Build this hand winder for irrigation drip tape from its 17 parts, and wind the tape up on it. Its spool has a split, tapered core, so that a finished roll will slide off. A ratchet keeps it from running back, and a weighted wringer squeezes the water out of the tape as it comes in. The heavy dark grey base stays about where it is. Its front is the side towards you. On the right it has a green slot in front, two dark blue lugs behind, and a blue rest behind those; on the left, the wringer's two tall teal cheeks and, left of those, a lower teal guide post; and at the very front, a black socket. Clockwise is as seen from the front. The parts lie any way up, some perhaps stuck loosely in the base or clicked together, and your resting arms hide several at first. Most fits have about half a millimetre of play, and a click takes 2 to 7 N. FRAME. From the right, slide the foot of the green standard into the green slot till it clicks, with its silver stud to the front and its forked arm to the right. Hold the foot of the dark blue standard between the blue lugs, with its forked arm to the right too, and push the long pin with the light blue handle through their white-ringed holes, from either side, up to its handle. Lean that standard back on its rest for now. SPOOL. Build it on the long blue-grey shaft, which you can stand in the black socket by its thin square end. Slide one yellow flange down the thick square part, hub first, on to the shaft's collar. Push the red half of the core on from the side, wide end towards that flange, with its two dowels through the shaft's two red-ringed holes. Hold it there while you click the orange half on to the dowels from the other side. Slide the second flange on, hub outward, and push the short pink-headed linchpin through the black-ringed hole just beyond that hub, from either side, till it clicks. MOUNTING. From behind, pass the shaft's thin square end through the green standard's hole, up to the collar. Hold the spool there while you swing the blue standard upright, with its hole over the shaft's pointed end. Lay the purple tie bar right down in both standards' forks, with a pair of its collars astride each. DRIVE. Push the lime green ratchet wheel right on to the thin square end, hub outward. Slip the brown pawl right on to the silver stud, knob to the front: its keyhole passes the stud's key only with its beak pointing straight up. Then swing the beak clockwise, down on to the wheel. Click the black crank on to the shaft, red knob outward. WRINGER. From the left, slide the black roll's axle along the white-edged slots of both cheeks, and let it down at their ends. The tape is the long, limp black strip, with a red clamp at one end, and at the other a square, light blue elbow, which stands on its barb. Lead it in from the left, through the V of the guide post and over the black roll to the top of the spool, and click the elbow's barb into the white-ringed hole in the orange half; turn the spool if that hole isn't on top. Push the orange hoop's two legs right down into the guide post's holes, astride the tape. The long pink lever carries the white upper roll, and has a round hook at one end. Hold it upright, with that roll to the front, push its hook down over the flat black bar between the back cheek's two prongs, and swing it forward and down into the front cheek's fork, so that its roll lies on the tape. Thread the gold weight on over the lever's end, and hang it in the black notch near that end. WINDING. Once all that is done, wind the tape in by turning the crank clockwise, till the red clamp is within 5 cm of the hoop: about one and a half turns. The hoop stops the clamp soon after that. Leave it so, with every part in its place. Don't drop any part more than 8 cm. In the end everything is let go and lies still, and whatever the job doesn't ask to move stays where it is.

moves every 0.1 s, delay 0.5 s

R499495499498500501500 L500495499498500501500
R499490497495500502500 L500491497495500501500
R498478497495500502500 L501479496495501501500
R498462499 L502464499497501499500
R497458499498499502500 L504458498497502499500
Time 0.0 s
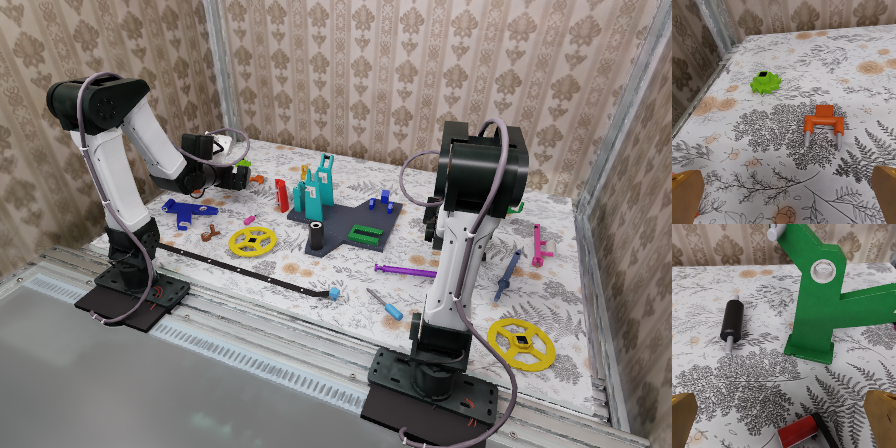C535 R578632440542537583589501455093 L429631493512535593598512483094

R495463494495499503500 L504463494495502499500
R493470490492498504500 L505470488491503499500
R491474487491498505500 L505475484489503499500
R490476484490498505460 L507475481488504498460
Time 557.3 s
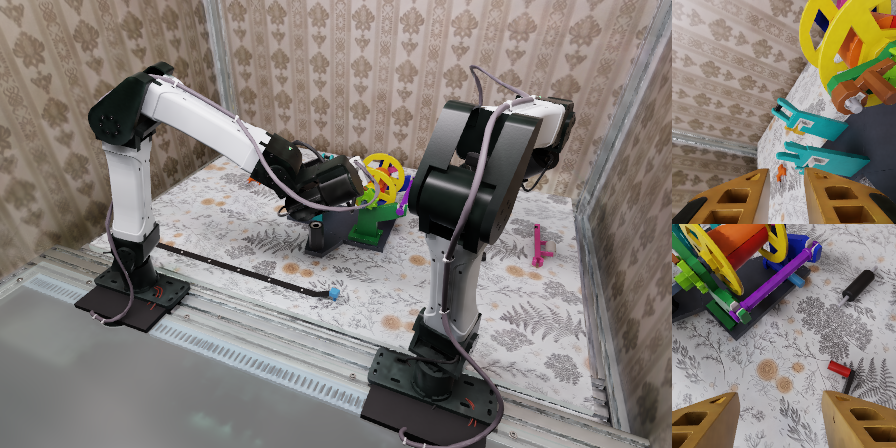C535 R567607418470570564593506537045 L498602433523522595542586470019

R533539499490519492500 L490493501482518489500
R528534499491516493500 L492495499485517490500
R527534499492516493500 L491492499484518488500
R526533499493516493500 L490493498483520488500
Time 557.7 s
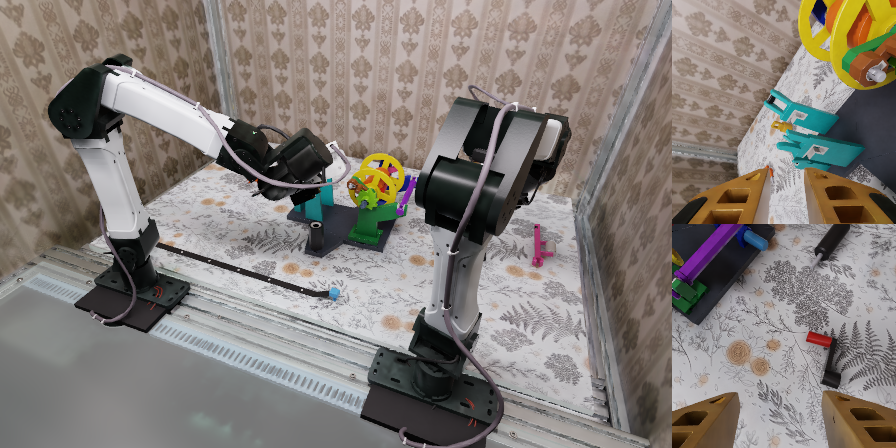C535 R575618418482578559597506522045 L491600436533533589543579455019

R522535500494514494500 L487492499482521487500
R518535502494512495500 L487489496482522486500
R512528503495508496500 L490489492483523487500
R508522504497506497500 L492491490484524488500
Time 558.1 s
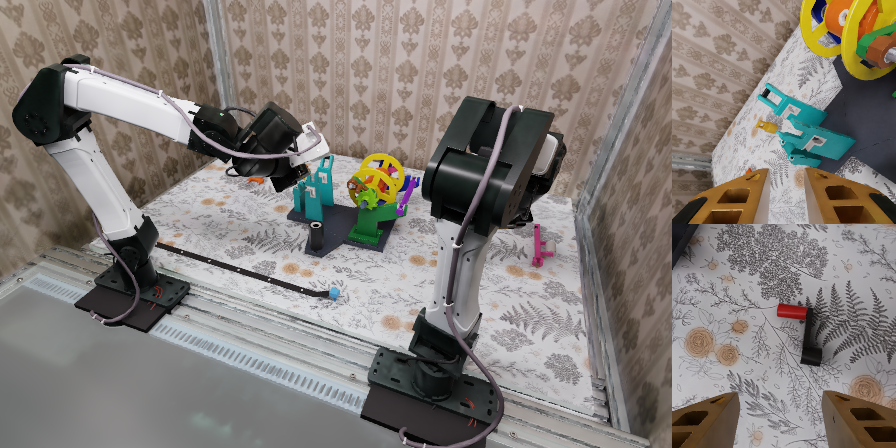C535 R582628417494584553600503507045 L485598439543542580544568441019

R505514503498504497500 L493491489485524488500
R504510502499503497500 L494490487486524488500
R503507501499502498500 L495490485487524487500
R503507501498502498500 L496489484488524487500
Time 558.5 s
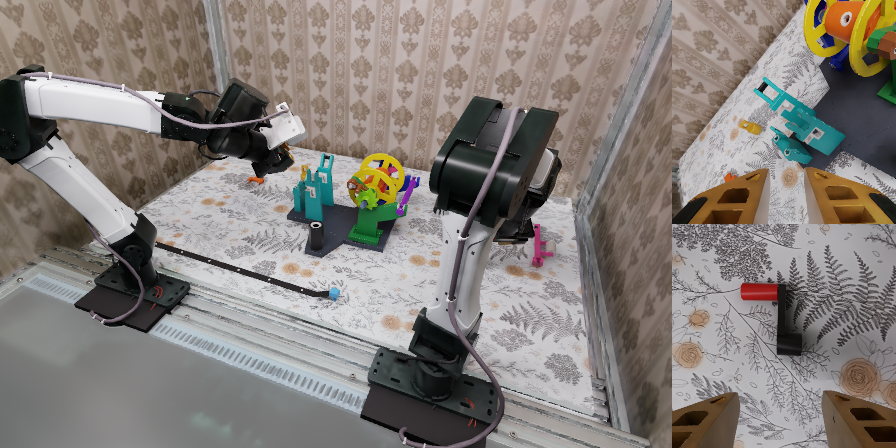C535 R586638416502588548600500495045 L477595443554549568544553427019

R502507500498501498500 L496487485488524487500
R502507500498501498500 L497486485489524487500
R502506500 L496482484489524485500
R501504500 L497475483491525483500
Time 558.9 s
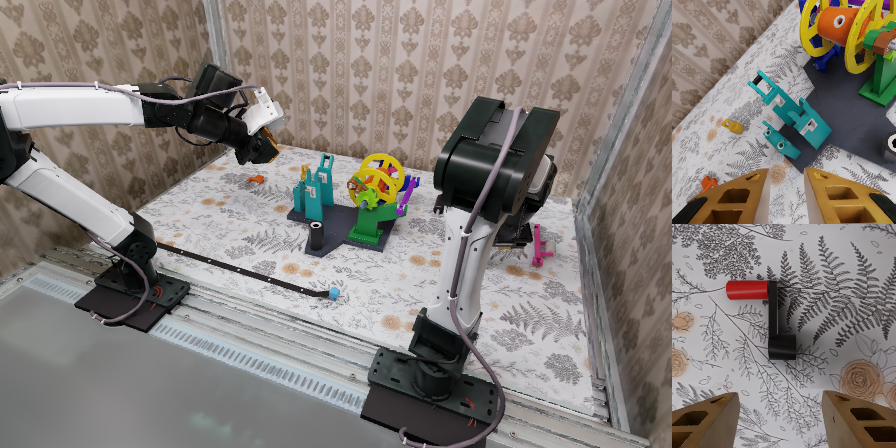C535 R587640417504588547600499493045 L470593446564554555541537416019

R501502500 L497470486492524482500
L497469487493523482500
L502473486497521484500
L502475486498520485500
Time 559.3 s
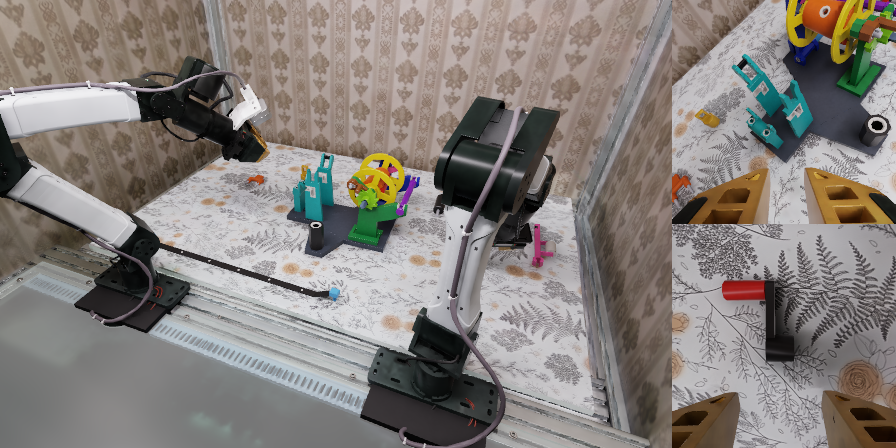C535 R588641417505589546600498492045 L464595447571559540535520409019

L502475487500518485500
L501474492501515485500
L501474492502514486500
L502475491502514486500
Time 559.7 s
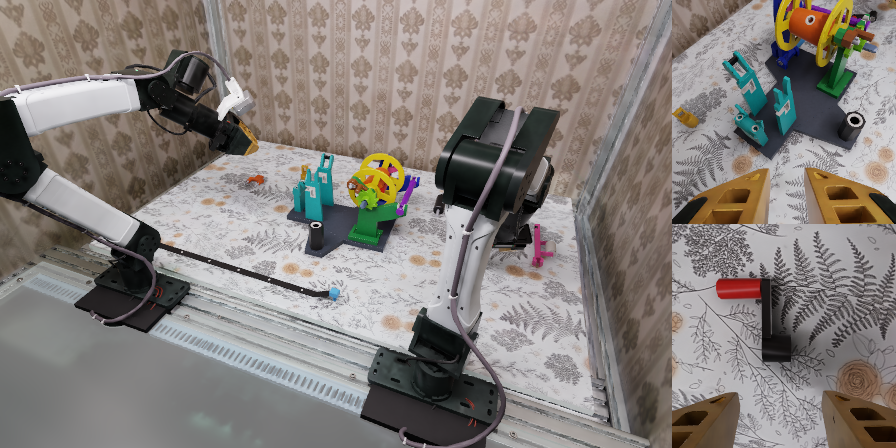C535 R588642417507589546600497492045 L459593449578556526529504404019

L502475493503513487500
L502476494504511487500
L502477495505510487500
L503478495506509488500
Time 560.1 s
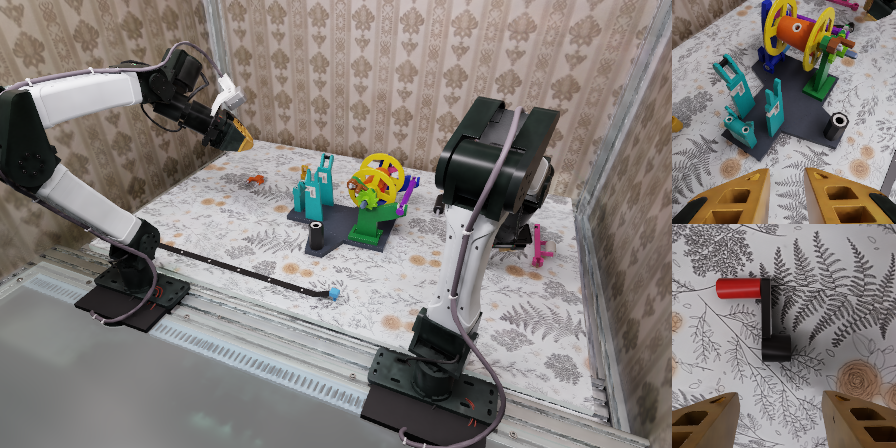C535 R588642417507589545600497492045 L456591449583554517523496403019

L504479494506509489500
L506479493506509489500
L506479493506509489500
L506480494506508489500
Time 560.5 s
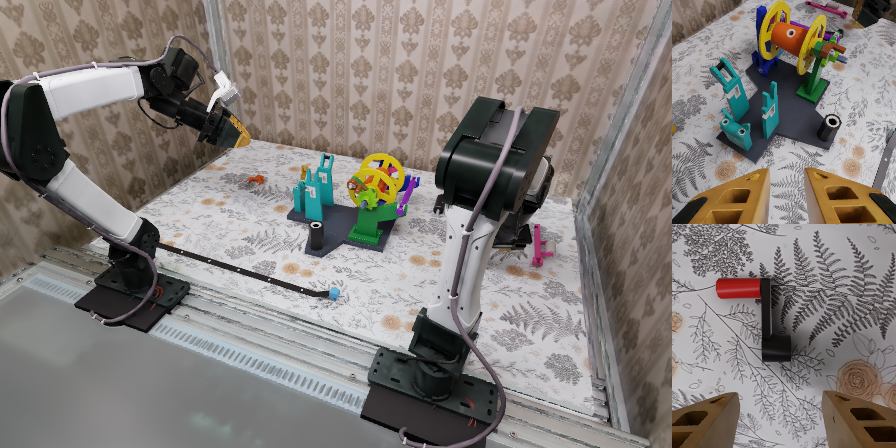C535 R588642417507589545600497492045 L455590450585551513520492402019

L505480494506508490500
L505481495506507491500
L505483495505506492500
L505487495504505493500
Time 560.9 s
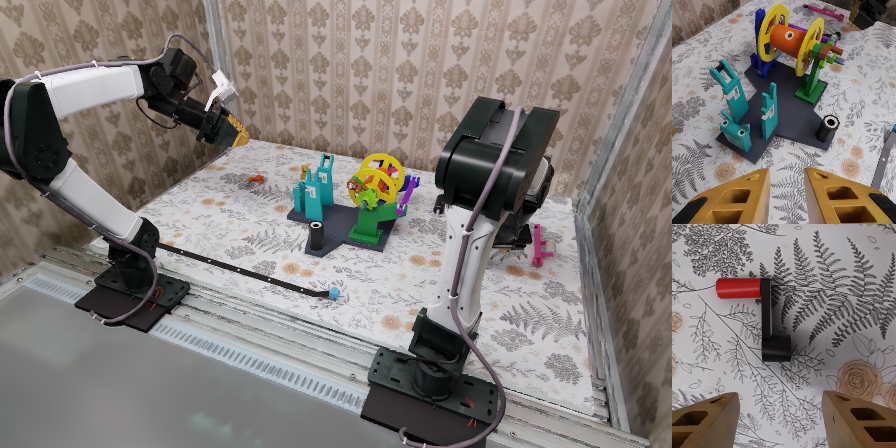C535 R588642417507589545600497492045 L454590450586550512519491402019

L504490496503503495500
L502493498502502496500
L501496498
hold
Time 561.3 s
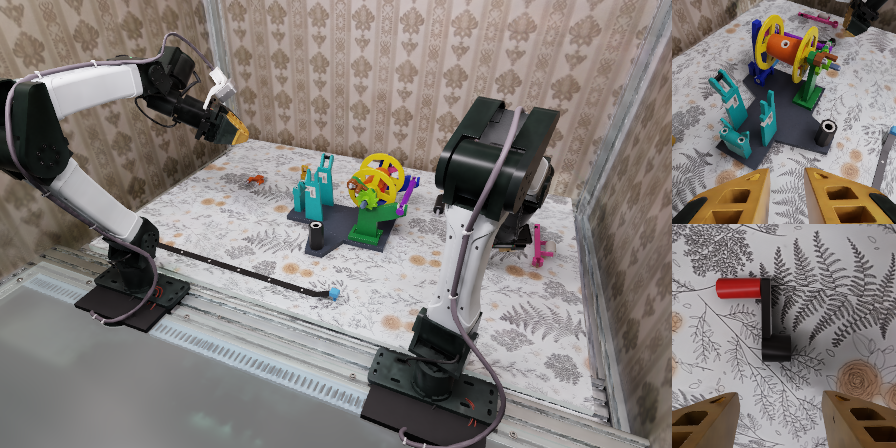C535 R588642417507589545600497492045 L455588450588547510515493401019

hold
L499503500
L499504500
L499504500
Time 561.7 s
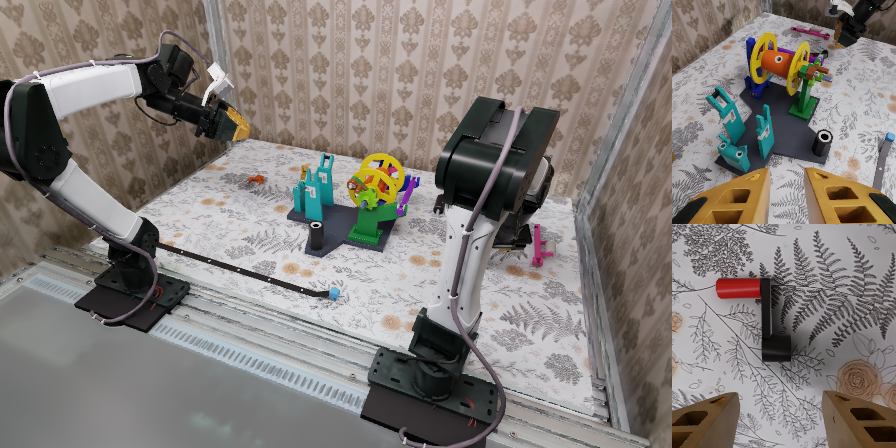C535 R588642417507589545600497492045 L456585449590542508511495401019

L500504500
L500504500
L499504500
L499504500
L500504500
L500503500
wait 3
R500502502
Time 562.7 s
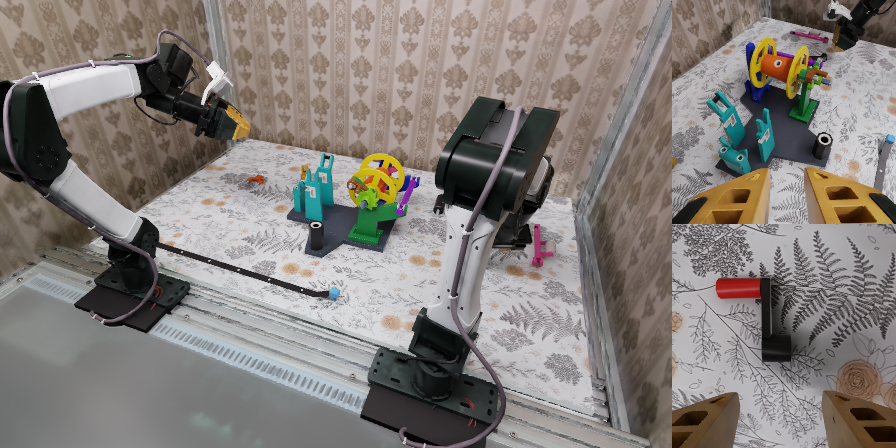C535 R588642417507589545600497492045 L456584449591541508511496401019

R501504504501501500500
R501506506
R502504507
R503503509503501499500
R504503509503501499500
R503503509503501499500
R503504509503501499500
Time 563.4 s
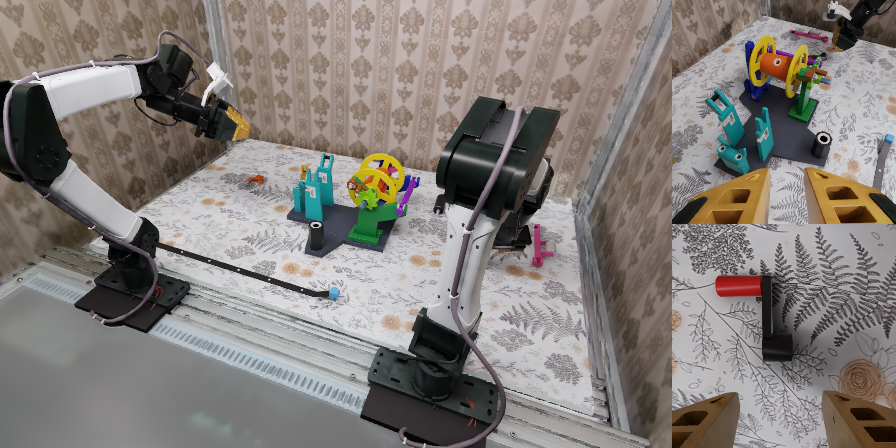C535 R588643417506589545600498492045 L456585449591541508511495401019

R503504510503501498500
R503504510503501498500
R504504510503501498500
R505505509503502498500
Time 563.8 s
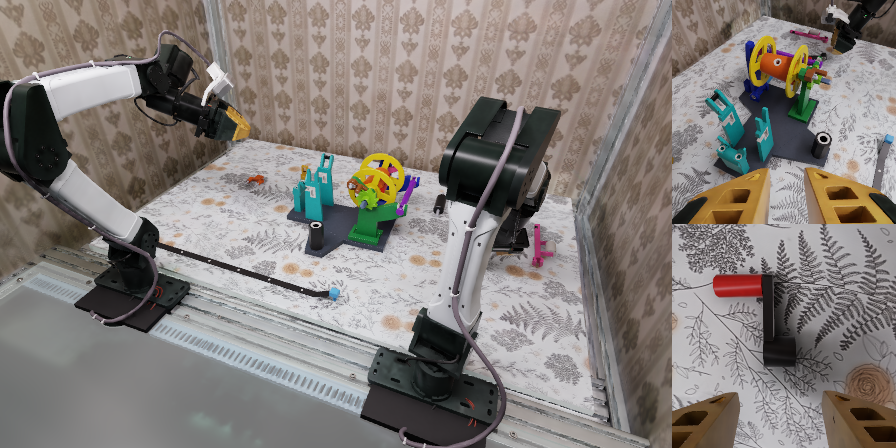C535 R588645418505589544600498492045 L456585449591541508511495401019

R505504509503502498500
R504505509502502498500
R505504510502501498500
R506504509502502498500
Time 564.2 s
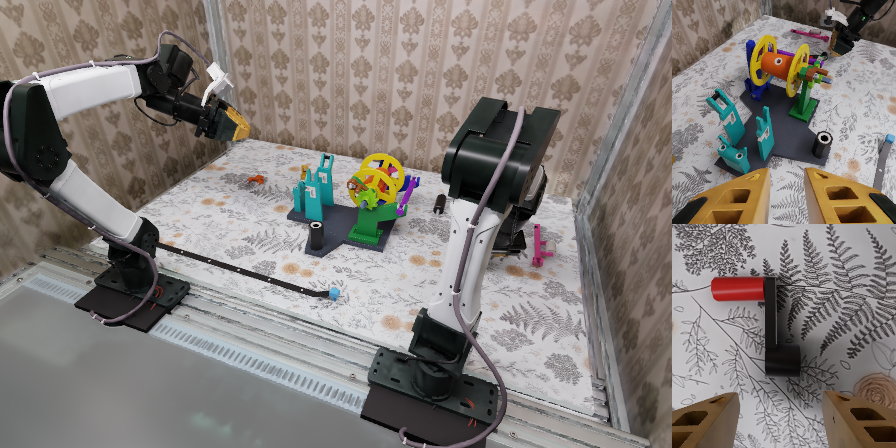C535 R587648419505589545600498492045 L456585449591541508511495401019

R506504509502502498500
R506503510503502498500
R506503510503501497500
R505504508502501498500
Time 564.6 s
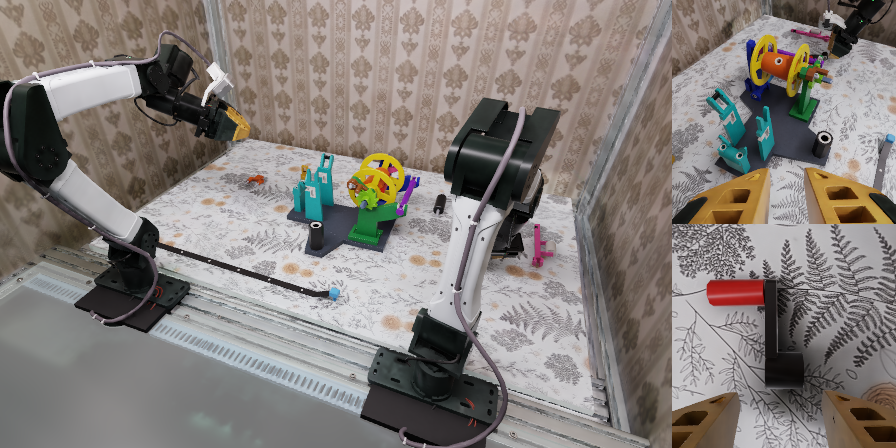C535 R587650420505589545600499492045 L456585449591542508512495401019

R504505507
R503505506
R504503505
R504500505
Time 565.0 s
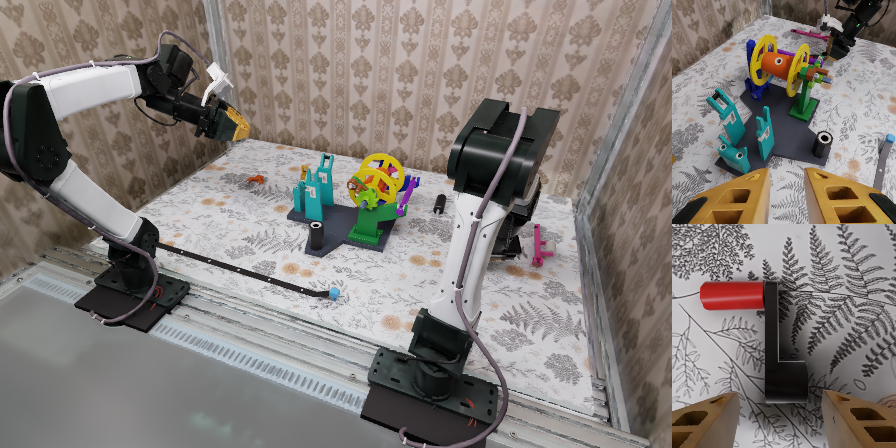C535 R587652421504589545600499492045 L456585449591542508512495401019

R505499504
R505498504
R504499504
R504499503
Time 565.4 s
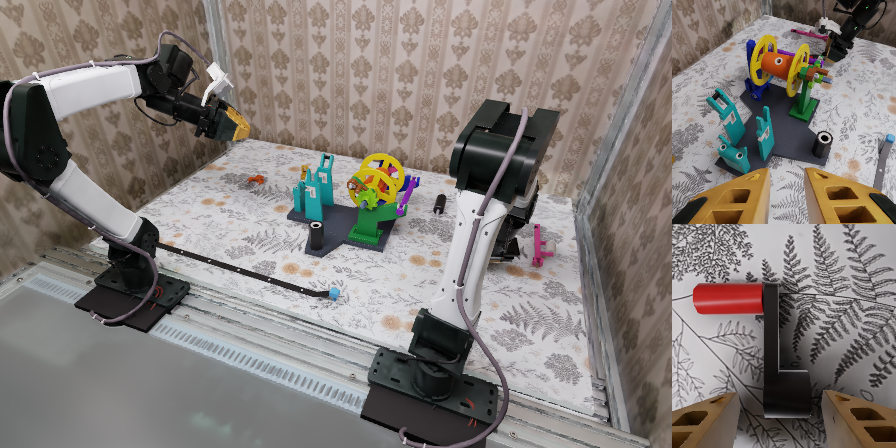C535 R587654422504589545600499493045 L456585449591542508512495401019

R503499502
R502500501
hold
hold
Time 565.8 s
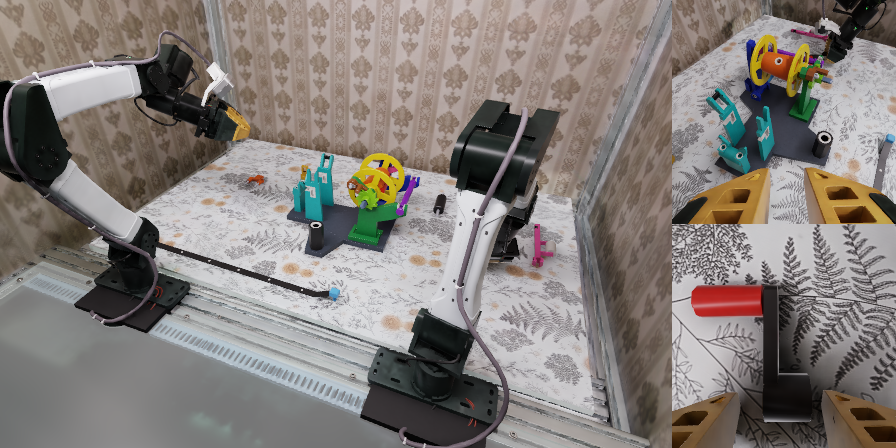C535 R587655423504589545600499493045 L456585449591542508512495401019

hold
R501500499499500500460
R500500499499500500460
R500500499499500500475
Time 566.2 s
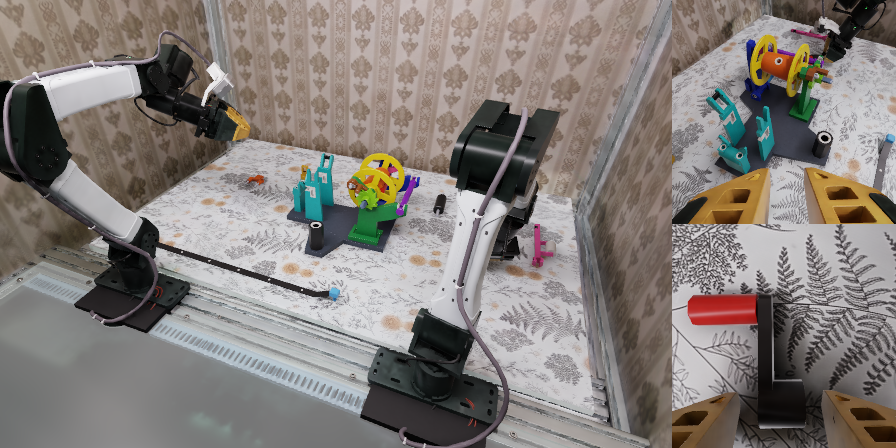C535 R587654424505588547600498492045 L456585449591542508512495401019

R500500500500500500479
R500500500500500500478
R500500499500500500478
hold
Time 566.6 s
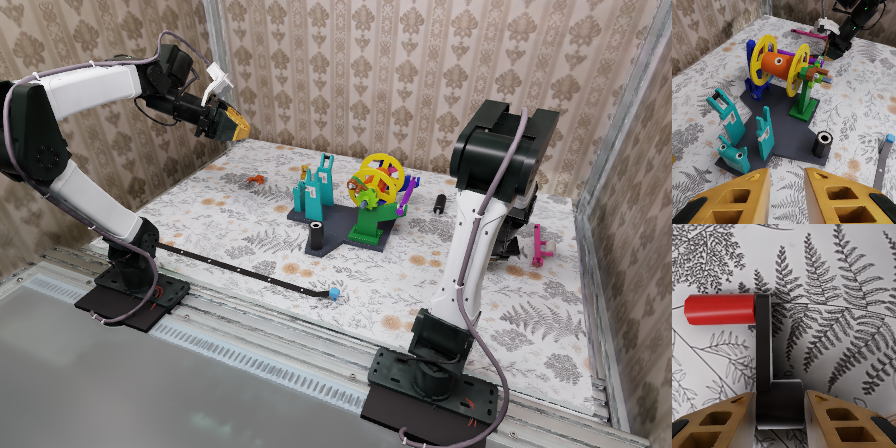C535 R588654424506588546600498491024 L456585449591542508512495401019

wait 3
R497491496498499502490
R493482493496499504490
R491467494497498504490
R491453496500498503490
R492445500503497501490
R489441504506496500490
R484443504507494501490
R479443503507493502490
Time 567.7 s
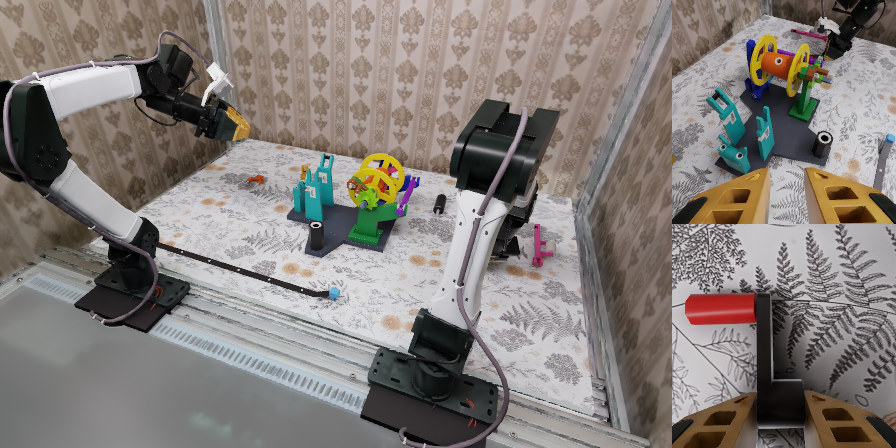C535 R587654422504590544600499491022 L456585449591542508512495401019

R482456503506494503490
R480455504507493503490
R477453504508493503490
R473446505510491503490
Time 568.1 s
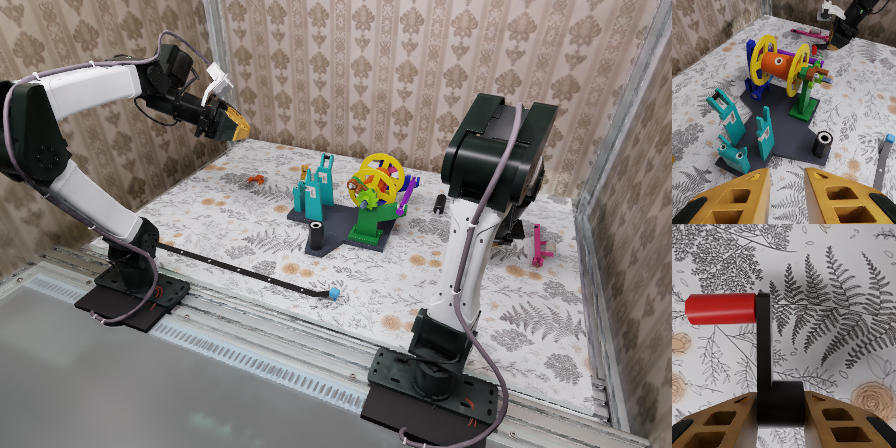C535 R586642422504590544600499492022 L456585449591542508512495401019

R478452506510493502490
R476452506511492502490
R472454506512491502490
R467449507514489502490
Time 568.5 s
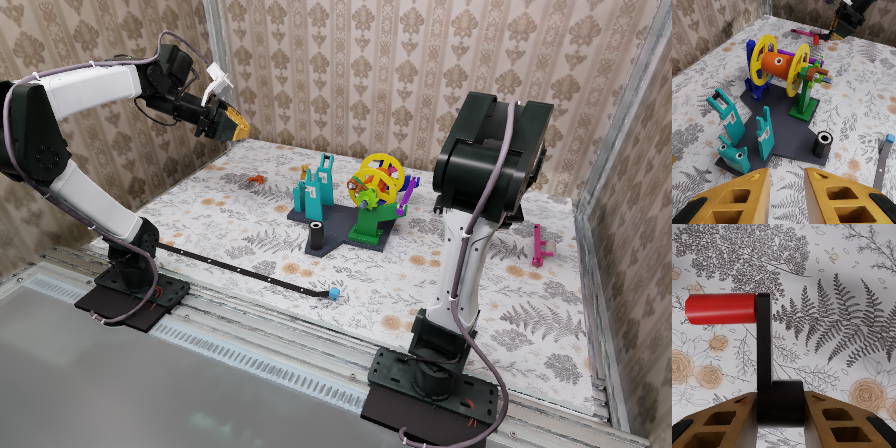C535 R582632422501588547600501496022 L456585449591542508512495401018

R463444509517488502490 L499501498499501500500
R461444510519487502490 L499501496498501501500
R459447510519487503490 L499502494497502501500
R456453509519486503490 L495501492496502501500
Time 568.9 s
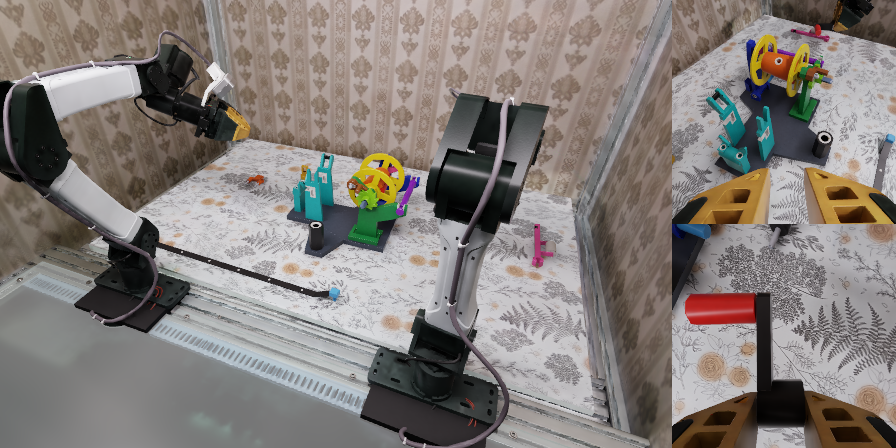C535 R576622424498586552600502501022 L456585449591542508512495401018

R453457509520485504490 L490499492496502501500
R456462508519486503490 L488497492496502501500
R455469507520486504490 L484492493497501501500
R454474508520486504490 L483487493497501500500
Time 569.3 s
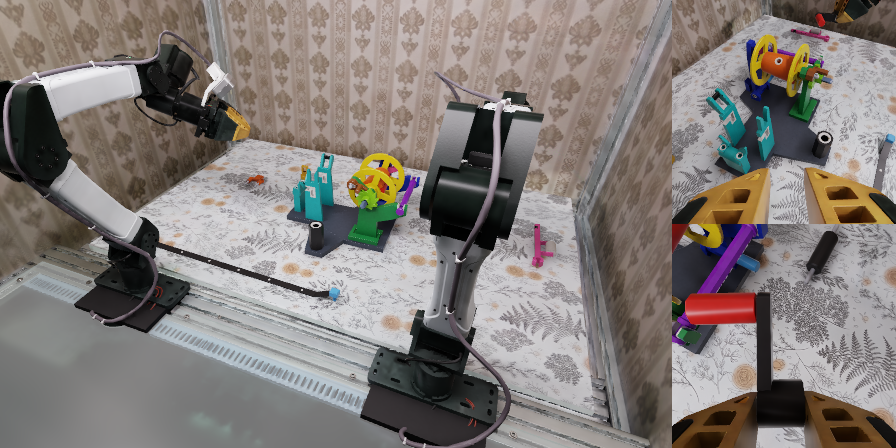C535 R566612426491579560599502513022 L456585449591542508512495401018

R458475508519487504490 L484486494
R457473509521487504490 L486487493495500501500
R456471510522486504490 L488488492494498501500
R459473508521487504490 L491487492494498501500
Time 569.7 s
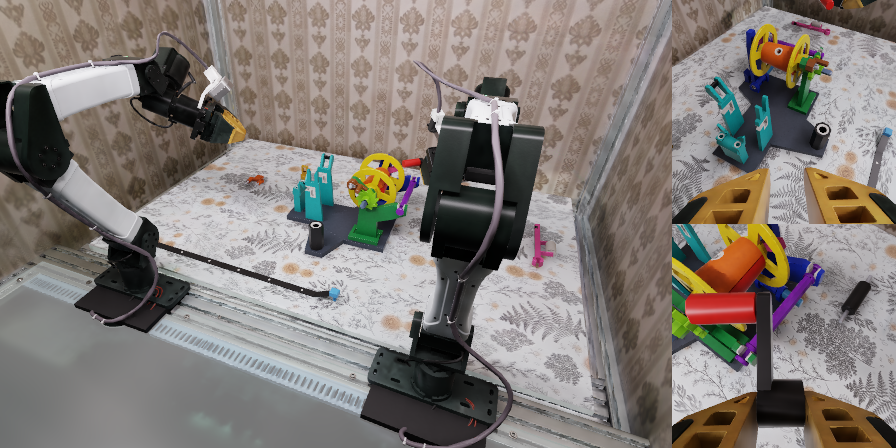C535 R553604428481571568597501526022 L453586448589544509513493401018

R458473509521487505490 L496493489490496503500
R457475510522487505490 L501497486486495504500
R459476509521488505490 L502500487485494505500
R457474508522487505490 L504502485483492506522
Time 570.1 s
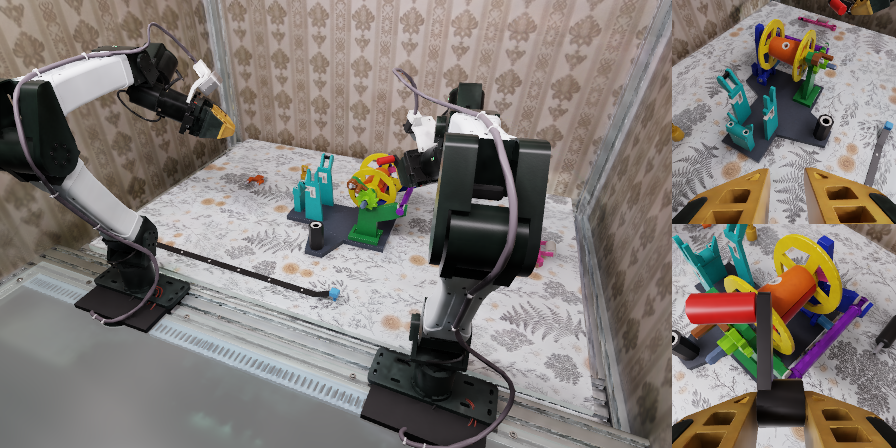C535 R540604430470563571592501538022 L447584449588546512517493402018

R456470508523486506490 L504502484482491507522
R460470507522487506490 L504502485483491507513
R459472507522487506490 L503504486481490508500
R457476507522486506490 L503506486479489509500
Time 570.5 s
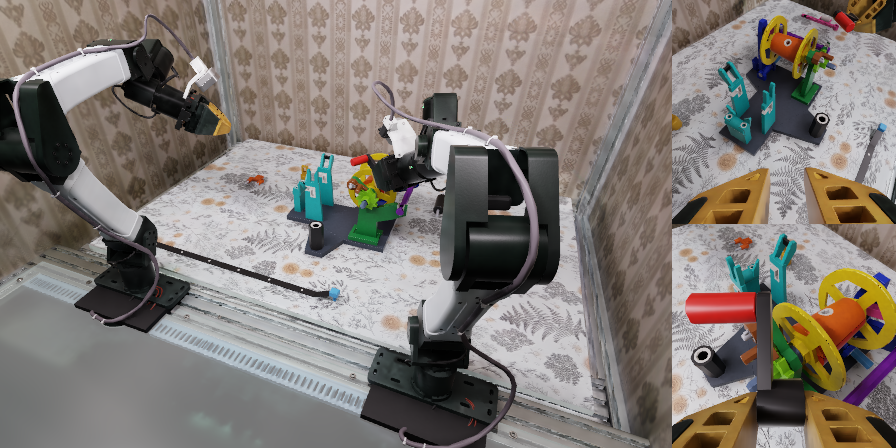C535 R526604431459555573587499550022 L446583448586549512521487403018

R463480506519488505490 L502504488482490508500
R462483505519488506490 L503504487482490509500
R460482505521487506490 L504504487481489510500
R468481504518489506490 L503502489485491508500
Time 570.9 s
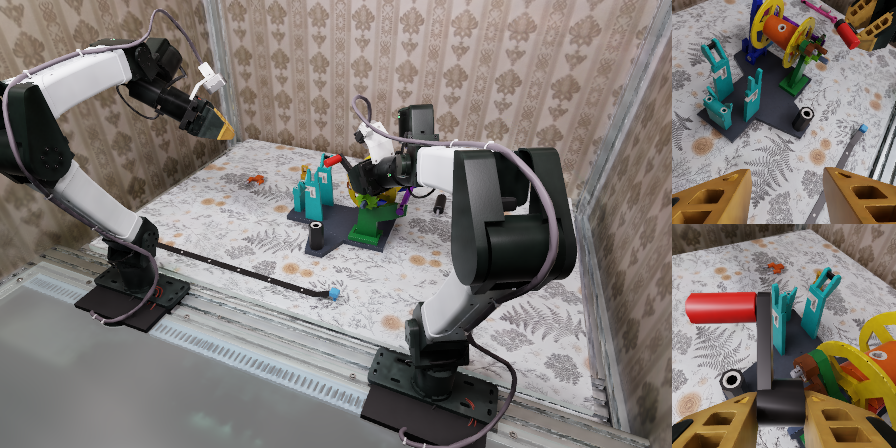C535 R513604432448544573580495560022 L449584444583555509527474407039

R467483504518489506490 L502503490483489509500
R466482504520488507490 L503505490481488510500
R458490502520486507490 L507506488479488510500
R460494500519486506490 L508506490480488510500
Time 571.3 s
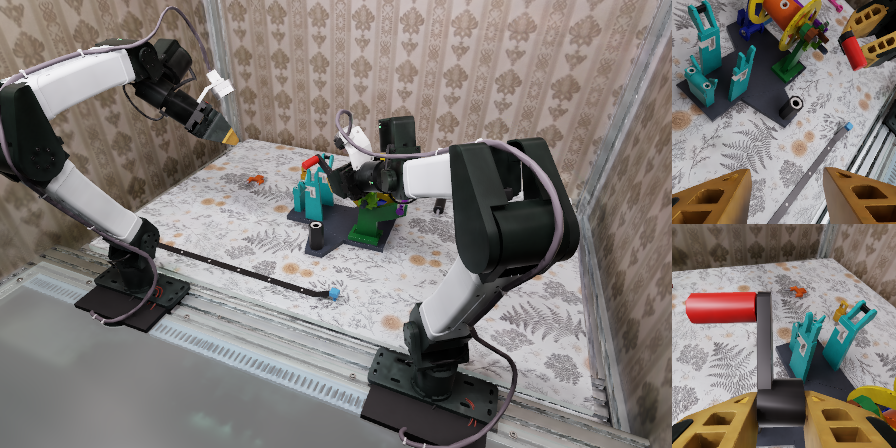C535 R501605433438535570572490569022 L451587440578562505536461415040

R471487501517490506490 L504505494484489508500
R476482501518491506490 L504503496487490507500
R479481501517492506490 L504503496489492506500
R479486500515492505490 L506503496491493506500
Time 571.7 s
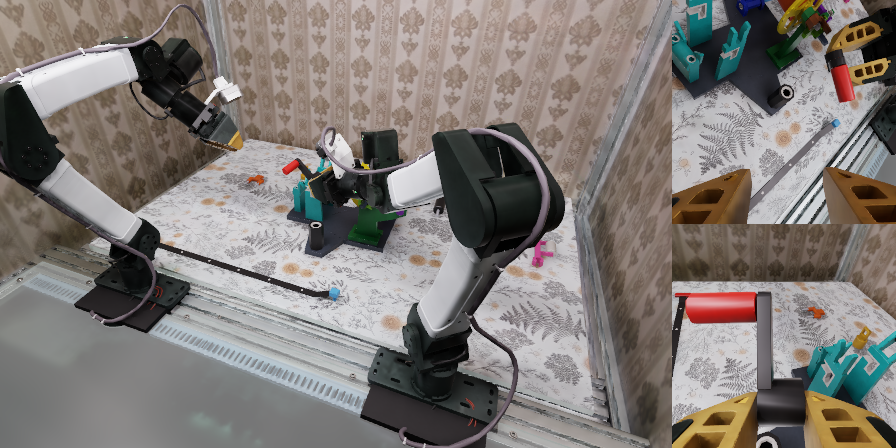C535 R491608434430527566565486575022 L453588436574568501545452425040

R482489498513492504490 L507504497492495505500
R485487498512493504490 L507504498494495504500
R488486498511494503490 L507504499495496504500
R489486498511495503490 L507505500497497503500
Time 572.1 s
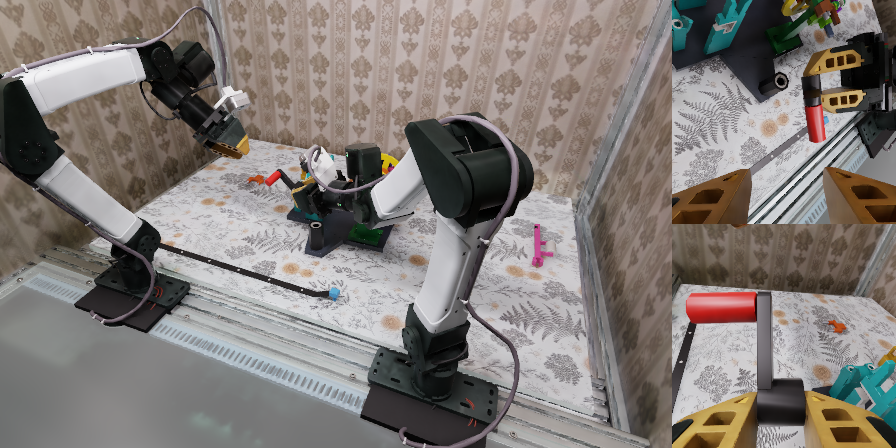C535 R481612434424521561559483579022 L456590434569572497554445437040

R490488498509495503490 L506506500497498503500
R491489498508495503490 L505507499497498503500
R492490497508496502490 L505509497497499503500
R493488497508496502490 L503509498497499503500
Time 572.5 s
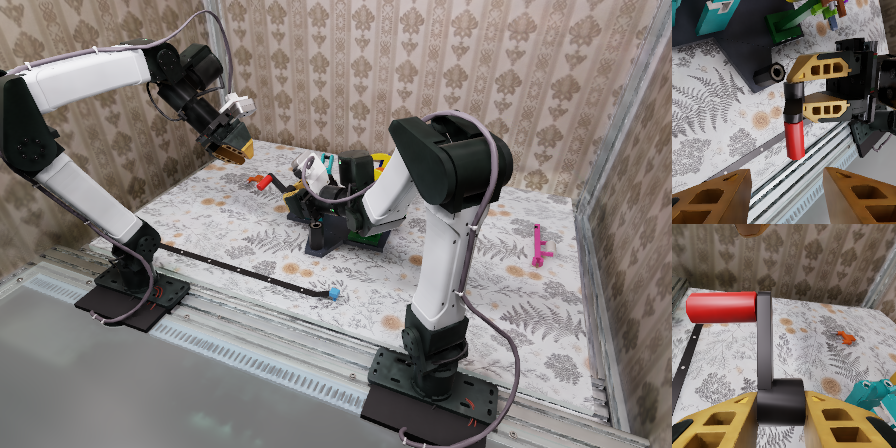C535 R477615435421518558555480581022 L458592432567574494559442443040

R494486497508496502490 L502507500
R495487498507497502490 L501504502
R496487499507497502490 L501504502
R496487499507497502490 L501504502
